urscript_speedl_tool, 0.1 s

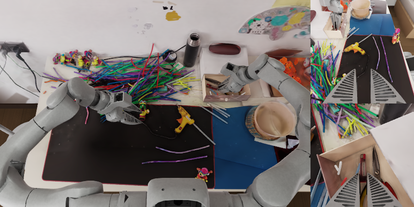R 311 1230 607, -34 93 16, 44 0 90, 17. L -82 1049 388, 58 81 2, 2 1 -100, 35. Camera 1256, -1 92 39, 100 1 0

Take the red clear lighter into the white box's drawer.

speedl(in_tool([0.000, 0.000, 0.000, 0.00, 0.00, 0.00]), a=5) # right
rq_move(255) # right
speedl(in_tool([0.000, 0.000, 0.000, 0.00, 0.00, 0.00]), a=5) # left
rq_move(179) # left
